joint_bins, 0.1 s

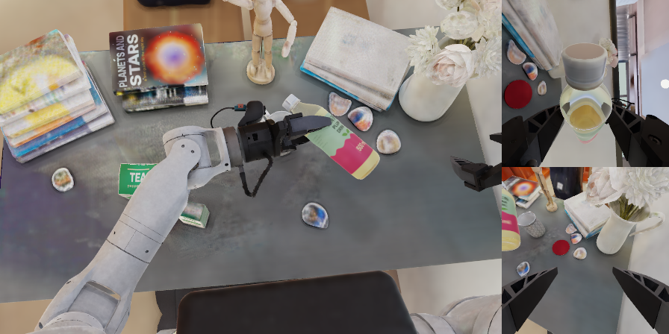R joints -9 39 -13 -126 59 30 27, 265 -411 223, 55 23 -81, 38 -92 0, 89. L joints 82 -72 -54 -93 -101 46 -4, 348 -141 203, 15 -99 -5, -6 -6 100, 62. Camera 100 19 877, 26 -3 -96, -10 -100 0

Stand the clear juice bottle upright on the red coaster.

128 128 128 128 128 128 128 254 117 127 141 129 142 123 129 61
